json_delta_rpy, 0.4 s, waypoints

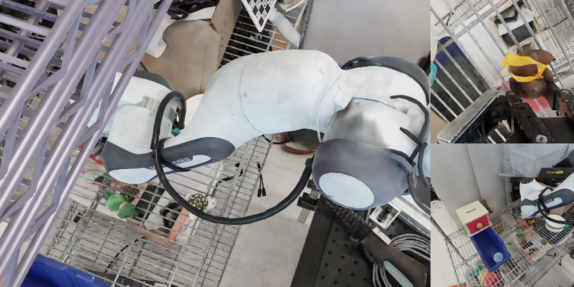R 765 -54 23, 3 -15 -99, 49 87 -12, 35. Camera 370 370 1111, 18 -42 -89, -92 -40 0

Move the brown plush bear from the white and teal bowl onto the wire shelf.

{"arm": {"position": {"x": 4.9, "y": -0.2, "z": -0.9}, "rotation": {"roll": -0.8, "pitch": -0.9, "yaw": -0.7}, "grip": 0.70}}
